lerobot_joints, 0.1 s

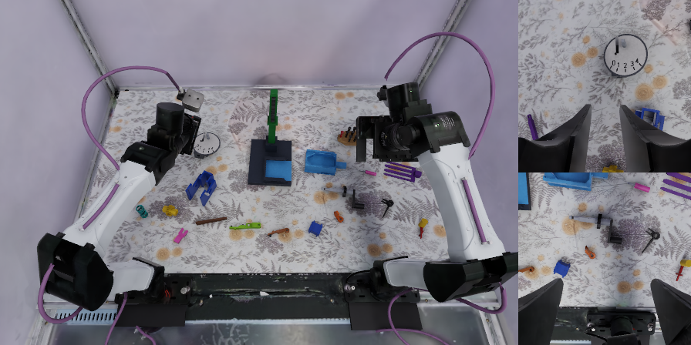R joints 11 73 90 -75 6 9, 258 -268 280, 54 0 -84, 0 -100 0, 87. L joints -20 72 62 -24 -12 8, 361 221 232, 84 -7 -54, -24 -94 -25, 28. Camera -192 20 958, 51 0 -86, -1 -100 0
{"right_j1.pos": 10.8, "right_j2.pos": 73.3, "right_j3.pos": 89.6, "right_j4.pos": -74.7, "right_j5.pos": 5.5, "right_j6.pos": 9.0, "right_grip.pos": 100, "left_j1.pos": -20.2, "left_j2.pos": 72.2, "left_j3.pos": 62.0, "left_j4.pos": -24.1, "left_j5.pos": -12.0, "left_j6.pos": 8.4, "left_grip.pos": 33}

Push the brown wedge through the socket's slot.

{"right_j1.pos": 10.8, "right_j2.pos": 73.3, "right_j3.pos": 89.6, "right_j4.pos": -74.7, "right_j5.pos": 5.5, "right_j6.pos": 9.0, "right_grip.pos": 100, "left_j1.pos": -15.3, "left_j2.pos": 67.5, "left_j3.pos": 63.5, "left_j4.pos": -33.7, "left_j5.pos": -5.0, "left_j6.pos": 11.9, "left_grip.pos": 33}
